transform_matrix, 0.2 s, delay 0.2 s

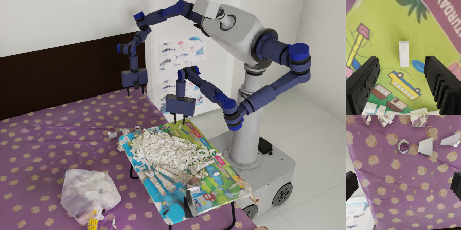R 372 -443 285, 1 0 -100, 97 -26 1, 82. L 351 -3 316, 1 -1 -100, -63 78 -1, 37. Camera 1279 1296 1452, -46 -68 -56, -83 56 0
right matrix: 0.260 0.965 0.012 0.372 0.965 -0.260 0.004 -0.443 0.007 0.011 -1.000 0.285; gripper: 0.082
left matrix: -0.776 -0.631 0.014 0.351 -0.631 0.776 -0.005 -0.003 -0.007 -0.013 -1.000 0.316; gripper: 0.037

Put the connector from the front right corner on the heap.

right matrix: 0.260 0.965 0.008 0.370 0.965 -0.261 0.000 -0.444 0.002 0.008 -1.000 0.282
left matrix: -0.776 -0.631 0.013 0.350 -0.631 0.776 -0.005 -0.003 -0.007 -0.012 -1.000 0.297; gripper: 0.032
